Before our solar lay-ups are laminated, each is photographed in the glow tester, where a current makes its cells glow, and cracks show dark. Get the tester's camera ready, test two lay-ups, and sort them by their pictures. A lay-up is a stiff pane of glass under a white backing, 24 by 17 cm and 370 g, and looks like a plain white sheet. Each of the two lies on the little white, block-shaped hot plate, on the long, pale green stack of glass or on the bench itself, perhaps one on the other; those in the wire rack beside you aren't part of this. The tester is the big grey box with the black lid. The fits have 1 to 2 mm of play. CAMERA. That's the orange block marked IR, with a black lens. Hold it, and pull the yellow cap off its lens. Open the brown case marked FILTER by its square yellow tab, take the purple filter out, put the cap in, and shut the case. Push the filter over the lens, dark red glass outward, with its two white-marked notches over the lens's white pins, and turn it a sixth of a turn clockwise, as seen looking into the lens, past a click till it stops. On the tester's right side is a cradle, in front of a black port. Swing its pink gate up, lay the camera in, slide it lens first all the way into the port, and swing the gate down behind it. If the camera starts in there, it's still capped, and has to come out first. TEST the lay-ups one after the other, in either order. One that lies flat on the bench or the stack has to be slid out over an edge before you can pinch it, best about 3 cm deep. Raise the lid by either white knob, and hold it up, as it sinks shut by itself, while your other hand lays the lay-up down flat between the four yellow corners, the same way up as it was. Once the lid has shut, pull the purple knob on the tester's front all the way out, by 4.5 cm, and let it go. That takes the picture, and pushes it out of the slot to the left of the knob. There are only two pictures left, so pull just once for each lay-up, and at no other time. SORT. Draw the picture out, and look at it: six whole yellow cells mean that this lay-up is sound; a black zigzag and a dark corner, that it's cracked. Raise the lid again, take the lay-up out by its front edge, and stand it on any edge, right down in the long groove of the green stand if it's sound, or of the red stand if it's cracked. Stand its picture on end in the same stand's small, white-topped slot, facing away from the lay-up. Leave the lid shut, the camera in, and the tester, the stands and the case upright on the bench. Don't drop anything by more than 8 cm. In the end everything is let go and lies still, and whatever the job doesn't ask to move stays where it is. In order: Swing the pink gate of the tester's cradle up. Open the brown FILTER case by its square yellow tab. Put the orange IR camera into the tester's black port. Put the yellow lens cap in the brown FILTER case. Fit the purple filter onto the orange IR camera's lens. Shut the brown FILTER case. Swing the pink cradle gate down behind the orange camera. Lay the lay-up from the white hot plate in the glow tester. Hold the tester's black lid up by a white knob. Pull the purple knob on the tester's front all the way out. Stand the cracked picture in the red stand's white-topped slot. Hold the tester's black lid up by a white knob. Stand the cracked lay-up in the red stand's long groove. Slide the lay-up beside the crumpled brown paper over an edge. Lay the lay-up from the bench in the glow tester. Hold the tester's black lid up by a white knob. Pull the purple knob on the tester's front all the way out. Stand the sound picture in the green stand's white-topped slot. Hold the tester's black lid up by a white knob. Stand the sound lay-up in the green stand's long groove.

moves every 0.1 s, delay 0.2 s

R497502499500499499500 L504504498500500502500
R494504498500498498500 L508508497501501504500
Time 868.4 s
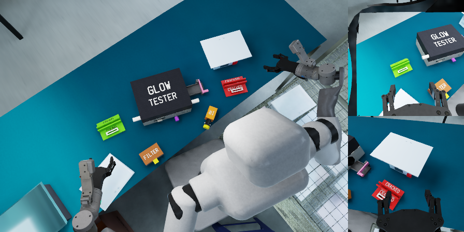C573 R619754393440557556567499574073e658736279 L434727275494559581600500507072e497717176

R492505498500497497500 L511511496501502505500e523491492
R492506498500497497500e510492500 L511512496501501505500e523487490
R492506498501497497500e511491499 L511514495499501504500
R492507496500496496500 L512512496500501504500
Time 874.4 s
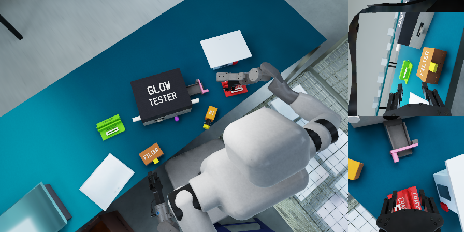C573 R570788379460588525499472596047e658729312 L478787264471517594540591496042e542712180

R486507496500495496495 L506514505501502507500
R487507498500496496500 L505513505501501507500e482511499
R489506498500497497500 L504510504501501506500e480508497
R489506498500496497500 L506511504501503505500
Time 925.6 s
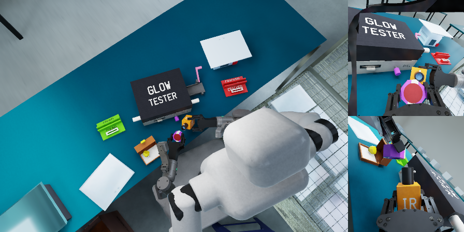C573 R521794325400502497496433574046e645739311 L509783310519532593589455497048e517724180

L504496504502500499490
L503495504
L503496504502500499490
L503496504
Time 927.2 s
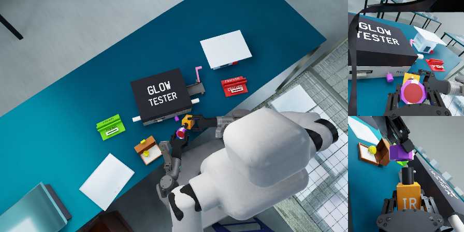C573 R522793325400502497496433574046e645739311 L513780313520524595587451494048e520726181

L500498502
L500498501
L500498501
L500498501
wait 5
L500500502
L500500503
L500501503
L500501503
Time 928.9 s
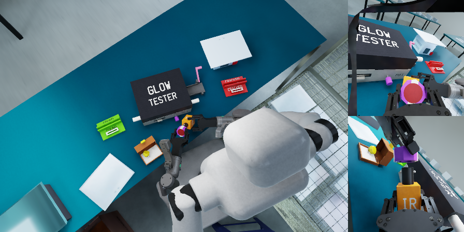C573 R522793325400502497496433574046e645739311 L513779315520523595587451494048e520727182

L500502503
L500502503
L499502503
L500502502
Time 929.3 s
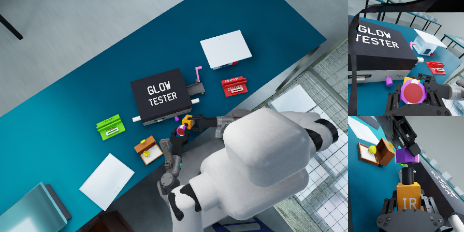C573 R522793325400502497496433574046e645739311 L513779316519522596587451494048e520728183

L501503501
L501503501
L501504502
L501504502
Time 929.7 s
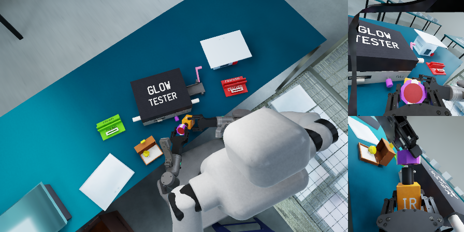C573 R522793325400502497496433574046e645739311 L513779317519522596587451494048e520729184

L501504502
L501503501
L501503501
L501504501
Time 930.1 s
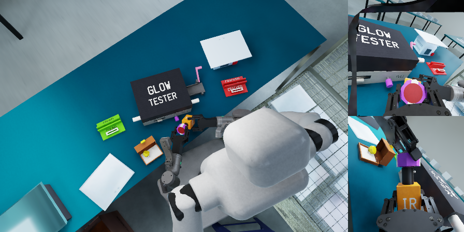C573 R522793325400502497496433574046e645739311 L513780318519523596587451494048e520730184

L501503502
L501503502
L502503502
L502503501
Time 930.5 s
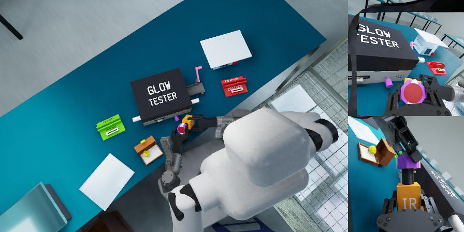C573 R522793325400502497496433574046e645739311 L514781319519523596587451494048e520730185

L501503501
L501503502
L501503502
L501503502
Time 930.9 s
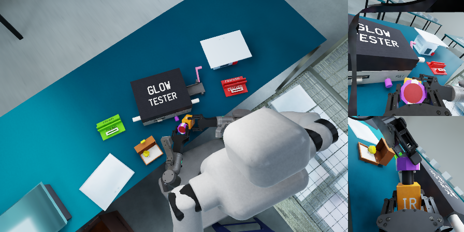C573 R522793325400502497496433574046e645739311 L514782319519523596587451494048e520731186

L501503502e495502501
L501503502e494502501
L502503501
L502503501
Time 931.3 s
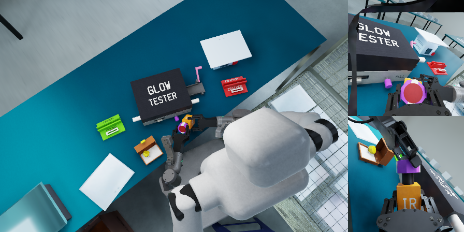C573 R522793325400502497497433574046e645739311 L515782320519523596587451495048e520732186

L501503502
L501503502
L501503502
L501503502
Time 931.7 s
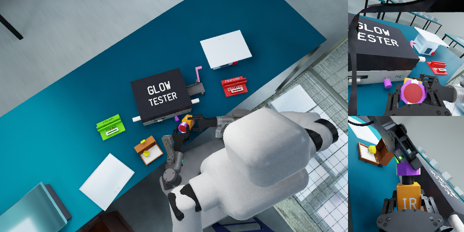C573 R522793325400502497496433574046e645739311 L515783321519523596587451495048e519732187

L501503501
L501502500
R499499498
R499499498
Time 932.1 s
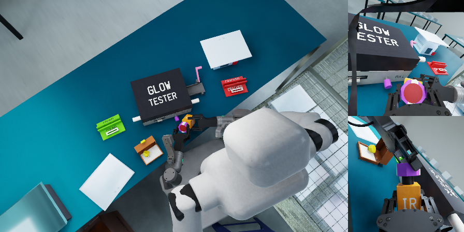C573 R522794326400502497496433574046e645739312 L515784321519523596587451494048e519733187

R499499498
R499499498
R499499498
R499499498
R499499498 L501501500502505505490
R499499499 L502501500506510510490
R499499498 L502501500507512511490
R499499498 L502501499507512511490
R499499498 L502501499507512511490
R499499498 L502501500507512511490
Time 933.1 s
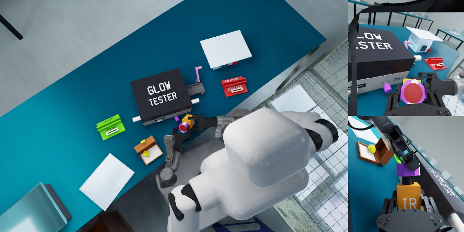C573 R522794326400502497497433574046e645739312 L516783321527518595590461482048e514734188

R499499498 L502501500507512511490
R499499498 L502501500507512511490
R499499498 L502501499507512511490
R499499498 L502501499507512511490
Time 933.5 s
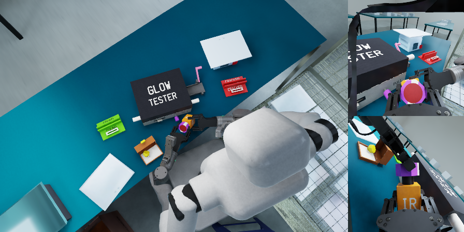C573 R522794326400502497497433574046e645739312 L517783321541513590590481461048e505736191

R499499498 L502501500507512511490
L502502500507512511490
R499500498 L502501500507512511490
R499500498 L502501499507512511490
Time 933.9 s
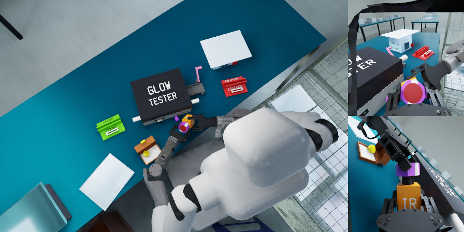C573 R522794326400502497497433574046e645739312 L518783321553512584585498447048e498738194

R499499498 L501501499507512511490
R499499498 L501501500507512511490
R499499498 L501501500507512511490
R499499498 L501501500507511511490
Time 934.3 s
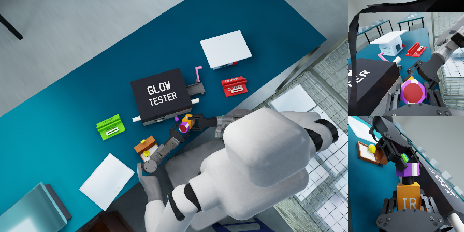C573 R522794326400502497497433574046e645739312 L519783320566513574572519433048e491739199

R499499498 L501500500504506506490e497503507
R499499498 L501500500501503502490
R499499498
R499499498
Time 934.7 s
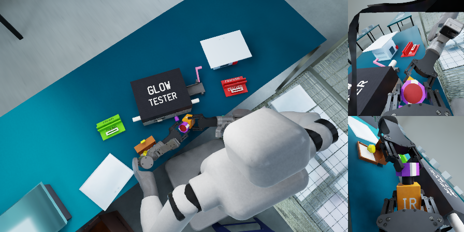C573 R522794326400502498497433574046e645739312 L519783320572516567561532427048e487740203

R499500497
R499500497
R499499498
R499500498
R499500497 L500501500500500500514
R499500497 L500501500500500500513
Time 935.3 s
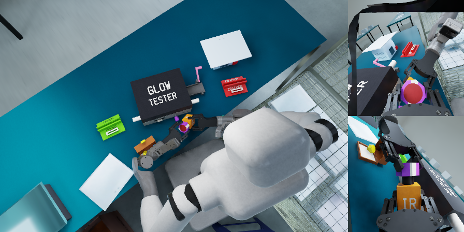C573 R522794326400502498497433574046e645739311 L519783320573516567560532427048e488741203

L500501500500500500510
R501500504
R501500504
R501501504
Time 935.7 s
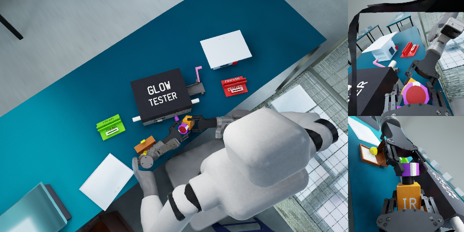C573 R521793324400502496496433574046e644739311 L519783320573516567560532427060e488741203

R501501503
R501501502
hold
hold
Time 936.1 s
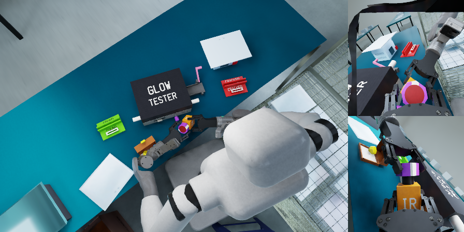C573 R521794325400502497496433574046e644739311 L519783320573516567560532427060e488741203

hold
L495499496
L491498492
L487498490499500501500
L487498490
L488497491
L487497493497499503500
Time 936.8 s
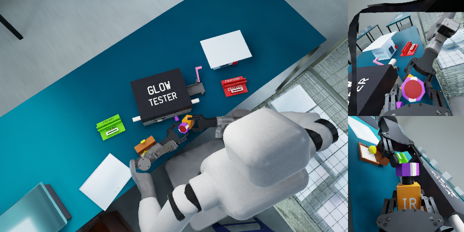C573 R522794325400502497496433574046e645739311 L517783317573516567560532427060e486739201

L486496495495499504500
L485494496495499505500
L485495495495499505500
L487495496495499504500
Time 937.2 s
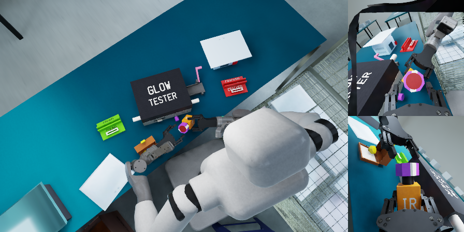C573 R522794325400502497496433574046e644739311 L512782314572521566560530426060e483736199

R505499502499500498490 L490496497496500503493
R511498504498500496490 L493496498497500503493
R514497505498500495490 L493497499498499502500
R514498503498499495490 L493497499498499502500
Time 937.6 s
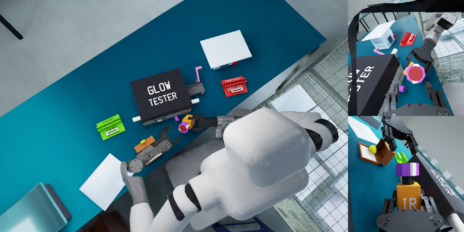C573 R523793326400504497495433574046e646738312 L506781313570530565558528424056e480732196

R514498503498499496490 L493497499497500502500
R514498503499500496490 L493497499497500502500
R513498504499500495490 L493497499498500503500
R512499502498500495490 L494497498498499502500
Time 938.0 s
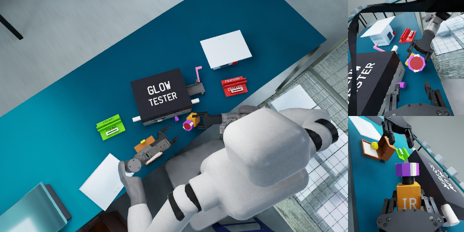C573 R528792328401510496491436576046e652733314 L504780312569534564558527423053e478730195

R513498503498500496490 L494497498498499502500
R513498503498500496490 L493497499497500502500
R514499503498500495490 L493497499497500503500
R514498503498499495490 L493497499498500503500e499498499
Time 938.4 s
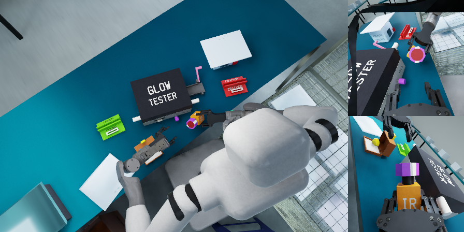C573 R533791330401515496487438577046e656729315 L502779311567538563558526423053e477729195

R514498503498499495490 L493497499498499502500
R514498505498500495490 L493497499498499502500
R513497505498500495490 L494498499497500502500
R512498504499500496490 L494498499497500502500
